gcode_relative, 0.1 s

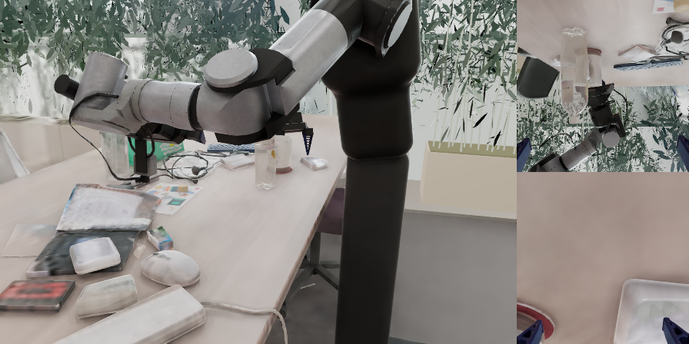R 232 -422 35, -24 29 -92, -77 -64 0, 84. L 368 171 215, -8 -85 -53, 100 -10 -1, 103. Camera -87 1016 450, 29 -90 -31, -95 -31 0

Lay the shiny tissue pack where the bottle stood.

T1 G91 G1 X-12.3 Y-1.1 Z17.5 A0.0 B0.0 C0.0 S84.2
